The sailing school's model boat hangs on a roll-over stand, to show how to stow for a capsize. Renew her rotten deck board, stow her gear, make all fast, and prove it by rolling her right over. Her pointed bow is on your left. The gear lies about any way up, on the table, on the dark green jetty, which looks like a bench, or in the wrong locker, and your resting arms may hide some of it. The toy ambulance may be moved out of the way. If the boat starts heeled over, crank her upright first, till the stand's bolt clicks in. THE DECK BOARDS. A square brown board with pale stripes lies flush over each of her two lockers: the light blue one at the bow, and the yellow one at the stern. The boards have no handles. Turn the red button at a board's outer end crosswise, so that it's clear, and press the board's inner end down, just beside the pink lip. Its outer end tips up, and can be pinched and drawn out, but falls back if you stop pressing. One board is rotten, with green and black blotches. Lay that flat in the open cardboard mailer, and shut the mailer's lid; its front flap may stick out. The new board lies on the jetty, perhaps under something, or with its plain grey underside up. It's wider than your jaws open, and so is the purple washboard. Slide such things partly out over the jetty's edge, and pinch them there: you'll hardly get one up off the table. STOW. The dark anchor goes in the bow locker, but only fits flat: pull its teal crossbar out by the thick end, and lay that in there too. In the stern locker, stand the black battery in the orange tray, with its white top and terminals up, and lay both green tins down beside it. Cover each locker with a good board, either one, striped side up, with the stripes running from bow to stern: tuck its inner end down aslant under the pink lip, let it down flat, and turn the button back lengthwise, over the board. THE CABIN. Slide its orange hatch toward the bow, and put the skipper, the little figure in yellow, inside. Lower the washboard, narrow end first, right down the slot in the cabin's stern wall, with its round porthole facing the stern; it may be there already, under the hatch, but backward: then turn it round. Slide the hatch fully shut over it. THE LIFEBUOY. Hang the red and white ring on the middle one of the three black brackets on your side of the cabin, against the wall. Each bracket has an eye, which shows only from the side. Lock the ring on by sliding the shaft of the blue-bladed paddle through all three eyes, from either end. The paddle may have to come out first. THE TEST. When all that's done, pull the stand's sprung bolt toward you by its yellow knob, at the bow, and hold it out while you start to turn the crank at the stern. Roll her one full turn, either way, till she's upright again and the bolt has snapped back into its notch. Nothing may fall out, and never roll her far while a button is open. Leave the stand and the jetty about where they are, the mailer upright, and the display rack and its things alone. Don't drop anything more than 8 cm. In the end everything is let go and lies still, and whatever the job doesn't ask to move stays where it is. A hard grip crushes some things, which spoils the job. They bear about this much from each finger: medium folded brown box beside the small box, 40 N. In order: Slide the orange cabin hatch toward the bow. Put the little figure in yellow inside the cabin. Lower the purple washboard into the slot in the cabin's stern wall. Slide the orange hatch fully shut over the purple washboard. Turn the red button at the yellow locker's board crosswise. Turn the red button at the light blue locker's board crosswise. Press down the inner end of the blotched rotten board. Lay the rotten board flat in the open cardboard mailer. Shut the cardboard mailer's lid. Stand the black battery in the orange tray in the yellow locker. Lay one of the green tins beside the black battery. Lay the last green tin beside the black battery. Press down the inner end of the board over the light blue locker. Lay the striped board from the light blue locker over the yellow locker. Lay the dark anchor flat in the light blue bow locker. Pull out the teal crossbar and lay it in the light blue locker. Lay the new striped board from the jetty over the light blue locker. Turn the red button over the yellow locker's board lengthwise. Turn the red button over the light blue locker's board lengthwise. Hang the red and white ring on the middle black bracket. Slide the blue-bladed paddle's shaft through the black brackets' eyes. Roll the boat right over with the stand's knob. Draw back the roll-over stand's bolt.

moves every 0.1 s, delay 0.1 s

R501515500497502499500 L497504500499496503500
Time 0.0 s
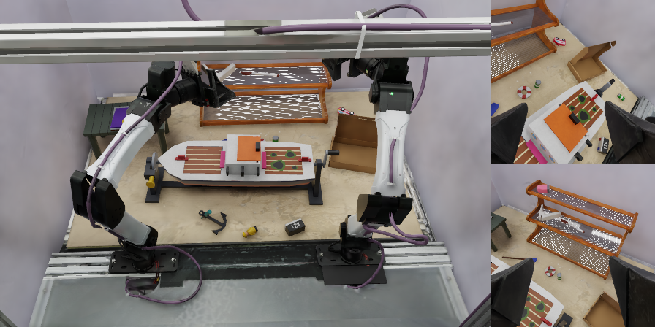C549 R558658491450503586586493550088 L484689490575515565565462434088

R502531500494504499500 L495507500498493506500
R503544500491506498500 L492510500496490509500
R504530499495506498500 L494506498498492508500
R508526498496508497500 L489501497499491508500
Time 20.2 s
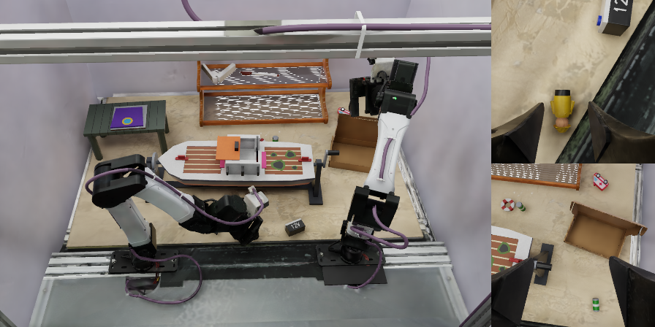C549 R583699486484552584598501518088 L506781435566561544556499417050

L491513500
L490514499
L489515499500500503500
L489515499500500503500
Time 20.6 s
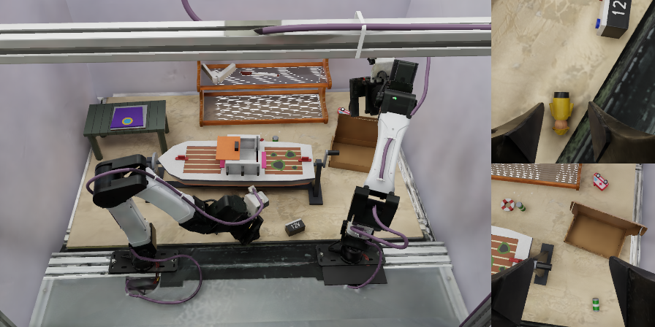C549 R583699486484552584598501518088 L506781435567560544556498417050

L490513500500500503500
L495507500
hold
hold
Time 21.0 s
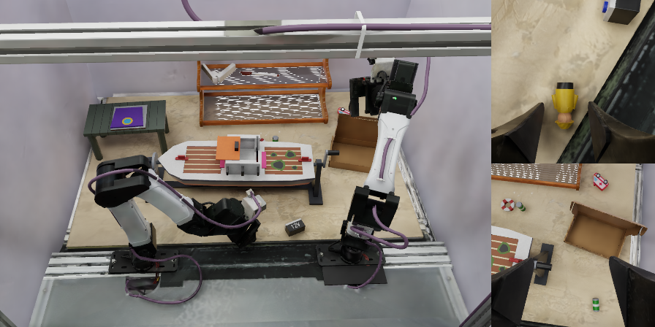C549 R583699486484552584598501518088 L504785434565562544556499417050

L499500501501500500460
L499501501501500501460
L499500501500500501460
L500500500500500500476
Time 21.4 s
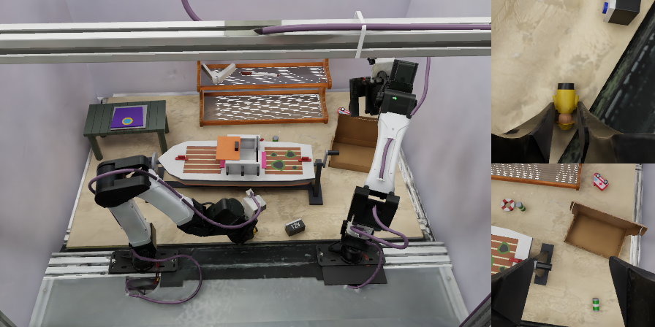C549 R583699486484552584598501518088 L504785435566561544556500417025

L500500500500500500476
L500500500500500500476
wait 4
L500478497499498501490
L500456495498496502490
L500435493495490503490
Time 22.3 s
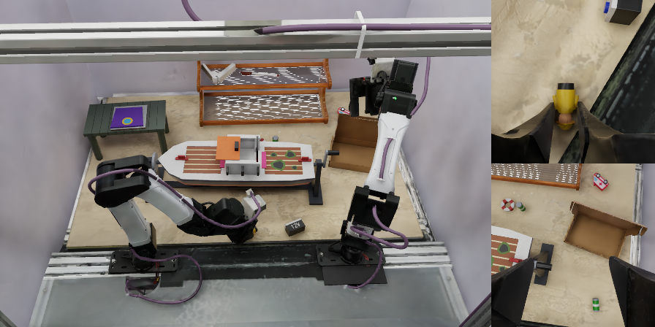C549 R583699486484552584598501518088 L503784435564562545557501418025

L503420492493485502490
L497423497490481505490
L485436504488479510490
L476446517487477513490
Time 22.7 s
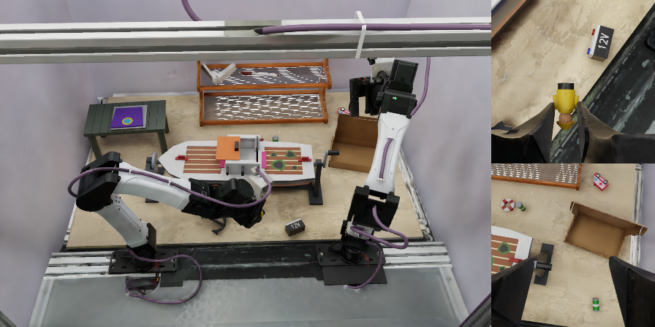C549 R583699486484552584598501518088 L509758435561562549565495425025

L474450527486476514490
L474458540486475514490
L475463545486475514490
L477474541486479512490
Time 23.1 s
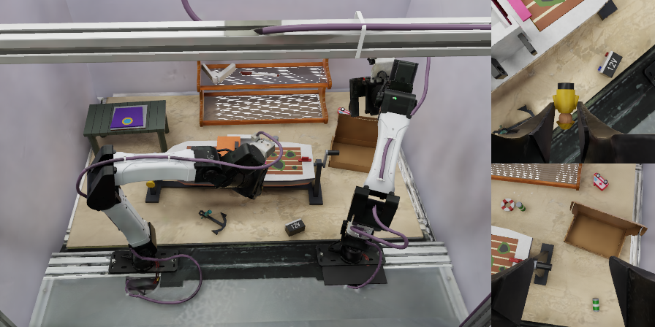C549 R583699486484552584598501518088 L507740446545570556582494443025

L481481535486483510490
L484487529487486508490
L488491529487487507490
L492492531488487505490
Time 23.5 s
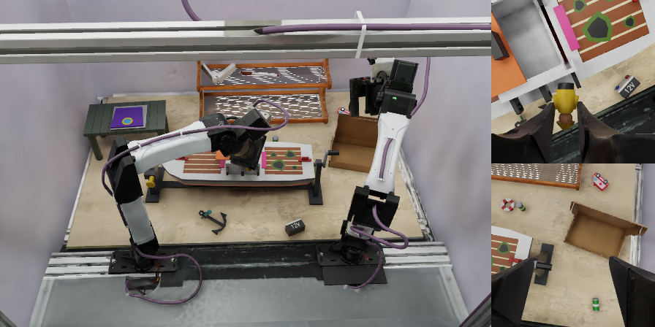C549 R583699486484552584598501518088 L504733462527578556592497461025

L494494530489487505490
L495496519491490503490
L496498512492492502490
L497500508492493502490
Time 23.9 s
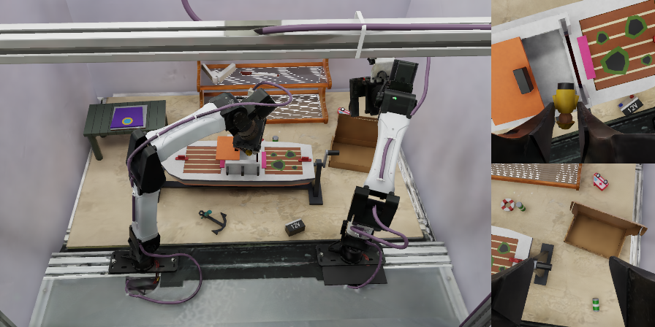C549 R583699486484552584598501518088 L503733475515583553596499473025

L499498509493493501490
L500499509494493500490
L497500506494494500490
L497498503495495500490
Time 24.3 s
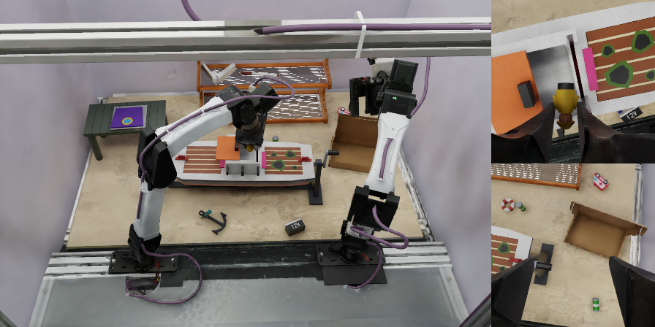C549 R583699486484552584598501518088 L504734479511585551598501479025

L499496502495496499490
L500496502496496499490
L500498502495496500490
L499498502496495500490
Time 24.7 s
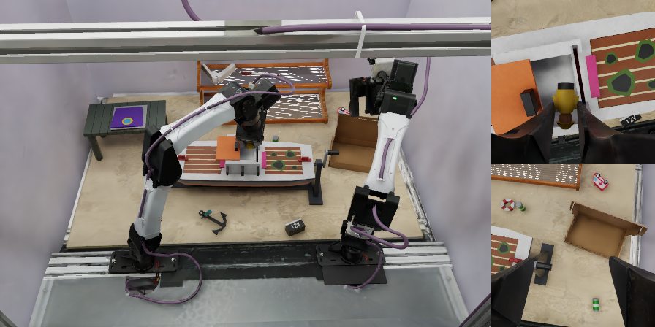C549 R583699486484552584598501518088 L504734482508586550598501482025

L499497499496496499490
L497497496496497499490
L497495494497498499490
L499494494497498498490
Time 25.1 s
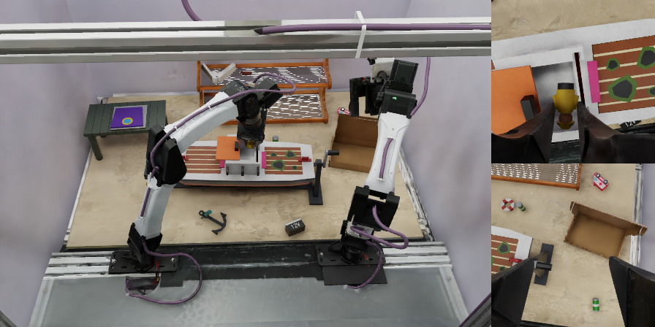C549 R583699486484552584598501518088 L504735484506587549599502484025

L499494494498498498490
L499494494498499498490
L499495495
L499496496
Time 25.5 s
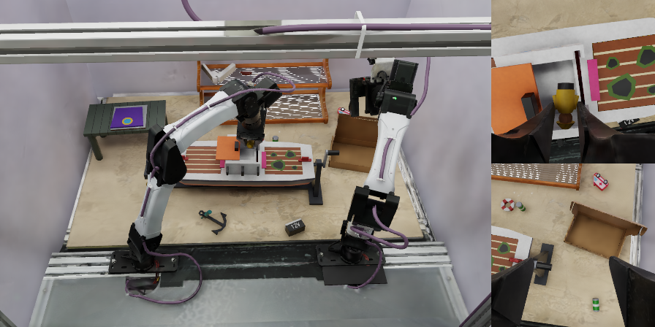C549 R583699486484552584598501518088 L504735483506588548599501485025

L500497497
L500498499
hold
hold
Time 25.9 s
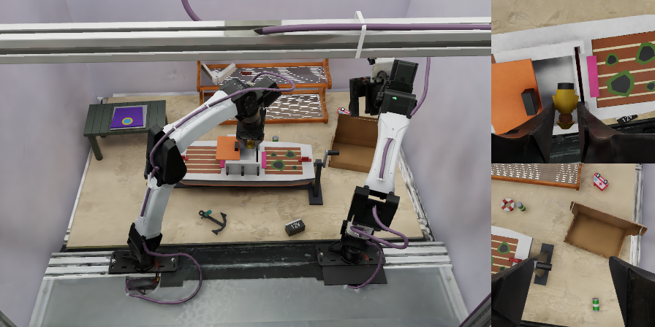C549 R583699486484552584598501518088 L503734482507588547599500485025

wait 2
L500509501
L500519501
L500528502
L499527502
L502514504503500497490
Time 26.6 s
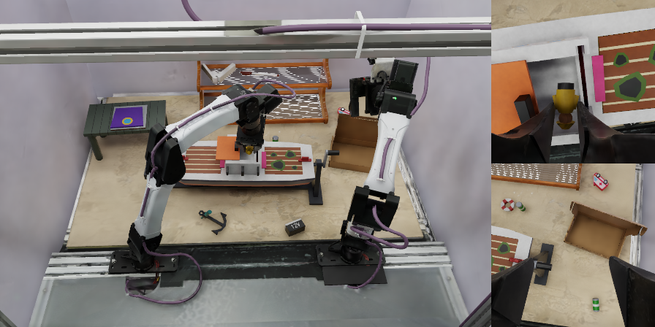C549 R583699486484552584598501518088 L503742482503590544599503485025

L503506505504500495490
L503502505504500495490
L501504503504500496490
L499505502503500497490
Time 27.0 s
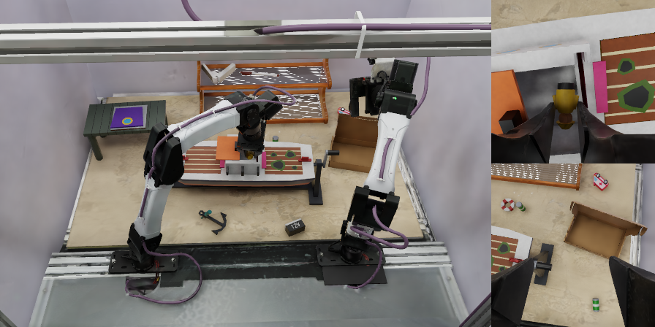C549 R583699486484552584598501518088 L503747482504590544599503485025

L499503502503500497490
L499502502503500497490
L498502502503500497490
L498503501502500498490
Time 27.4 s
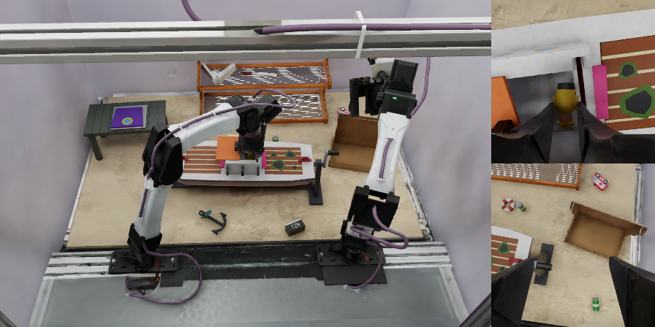C549 R583699486484552584598501518088 L504750483505589545599502485025

L497503500
L496502500
L496502500
L496502500
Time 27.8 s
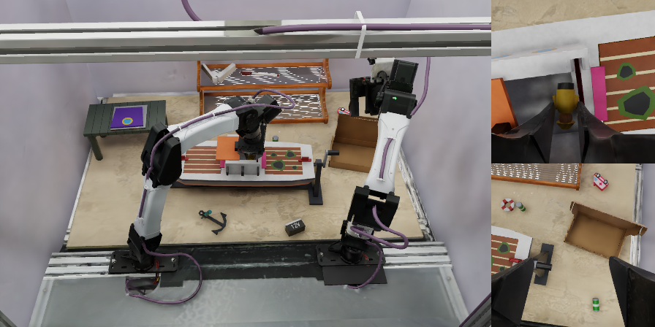C549 R583699486484552584598501518088 L504750483506589546599500485025

L496502500
L496502500
L496502500
L495503499
L495503499
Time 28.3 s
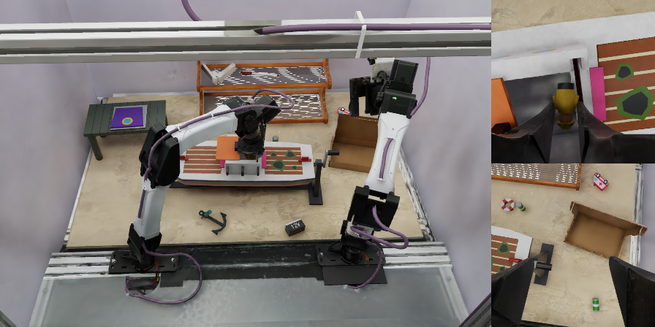C549 R583699486484552584598501518088 L504750483508588547599499485025

L495503499
L495503499
L495503499
L495503499
L495503499
L495503499
L495501499
L495499499
L495499499499499502514
L495499499499499502508
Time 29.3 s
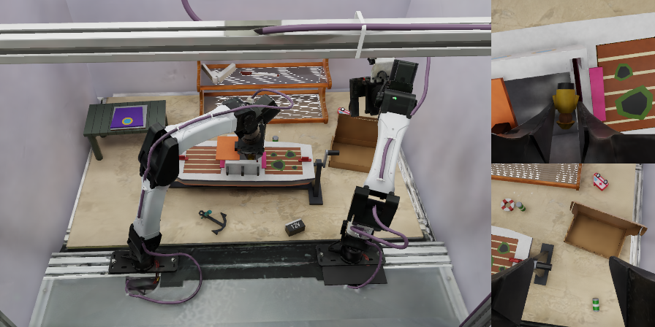C549 R583699486484552584598501518088 L504750483509588547599498485025

L495499499499499502507
L492499500500499504500
L492499500500499504500
L493499500500499504500
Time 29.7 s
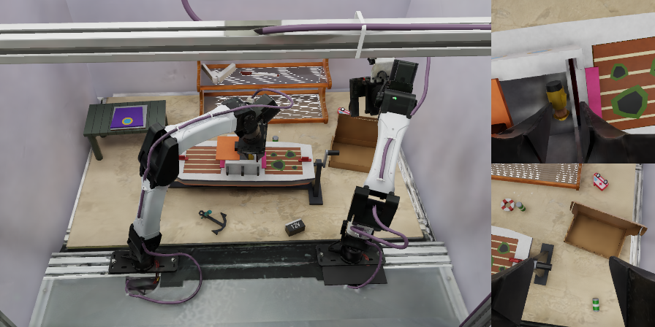C549 R583699486484552584598501518088 L505749483511588547599496485031

L493499500500499504500
L493499500500499504500
L493499500500500504500
L493499500500500504500
L493487500500499503500
L493474500500499503500
L493463501501499503500
L497460502
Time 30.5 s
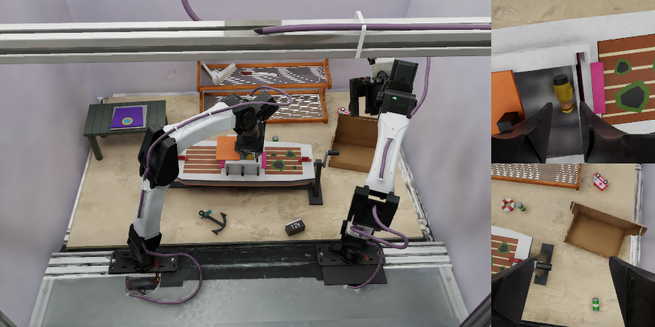C549 R583699486484552584598501518088 L503745482508588546599498487031

L505462501
L510465499
L499473504503501499540
L486480510505499499540
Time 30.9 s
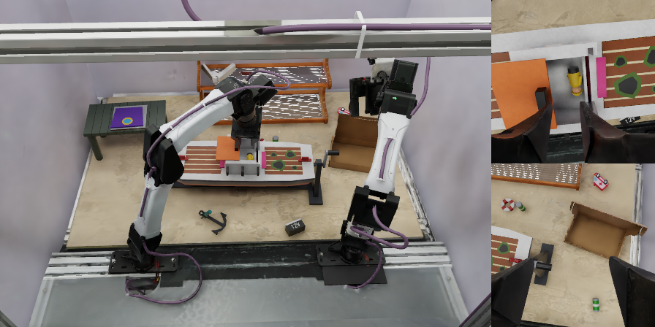C549 R583699486484552584598501518088 L500732483505588547599501488036

L475485514507497499540
L469484519510496496518
L470480520512498494513
L473481523513499492505
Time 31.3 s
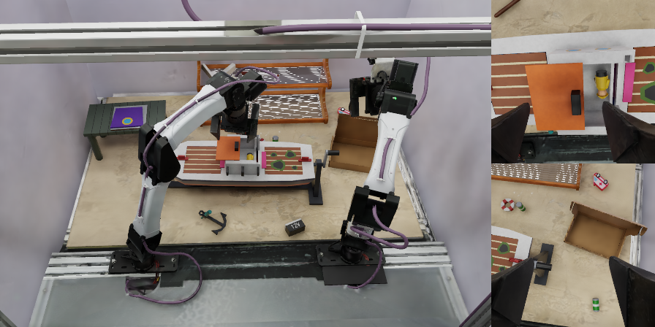C549 R583699486484552584598501518088 L488732486496588546599508494084

L491482522513501491500
L493487525512502491500
L492491527512503492500
L485493528512502492500
